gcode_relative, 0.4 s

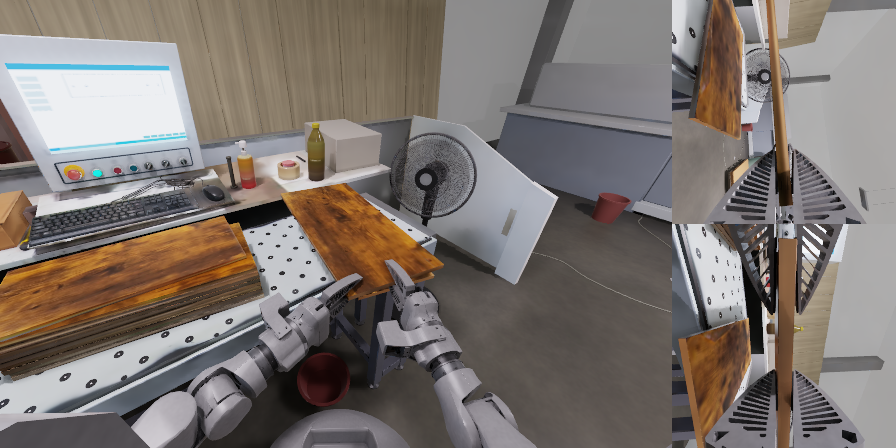R 287 -118 170, 97 23 9, -8 -4 100, 20. L 237 -29 170, 71 -70 5, -9 -2 100, 20. Base. Camera -224 23 615, 85 -1 -53, -1 -100 0

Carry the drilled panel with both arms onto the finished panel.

T1 G91 G1 X26.5 Y-32.4 Z-23.6 A-0.3 B0.4 C-1.4 S0.0
T2 G91 G1 X28.7 Y-31.2 Z-23.7 A0.1 B0.6 C-1.4 S0.0
